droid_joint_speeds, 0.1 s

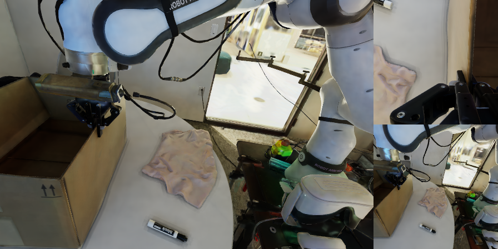R joints 5 36 11 -81 -7 118 97, 707 156 243, 2 0 -100, 99 16 2, 7. Camera 458 538 551, 3 -85 -52, -98 -12 14

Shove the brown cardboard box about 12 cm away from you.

[0.01, 0.09, -0.01, 0.14, 0.00, -0.01, 0.00, 1.00]
